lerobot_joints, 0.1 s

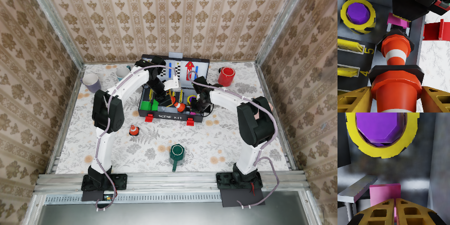R joints 22 105 70 -39 -4 33, 349 -134 48, 21 16 -96, -12 -98 -19, 0. L joints -32 126 115 -68 31 52, 365 2 129, -12 -53 -84, -98 -6 18, 45. Camera -159 8 901, 51 0 -86, -1 -100 -1
{"right_j1.pos": 22.1, "right_j2.pos": 105.3, "right_j3.pos": 70.1, "right_j4.pos": -39.1, "right_j5.pos": -3.7, "right_j6.pos": 32.9, "right_grip.pos": 0, "left_j1.pos": -32.4, "left_j2.pos": 126.1, "left_j3.pos": 115.2, "left_j4.pos": -68.3, "left_j5.pos": 31.1, "left_j6.pos": 51.7, "left_grip.pos": 49}

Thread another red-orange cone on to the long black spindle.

{"right_j1.pos": 22.0, "right_j2.pos": 105.8, "right_j3.pos": 69.4, "right_j4.pos": -37.4, "right_j5.pos": -4.3, "right_j6.pos": 32.6, "right_grip.pos": 1, "left_j1.pos": -33.6, "left_j2.pos": 127.1, "left_j3.pos": 114.3, "left_j4.pos": -66.0, "left_j5.pos": 30.7, "left_j6.pos": 50.4, "left_grip.pos": 37}
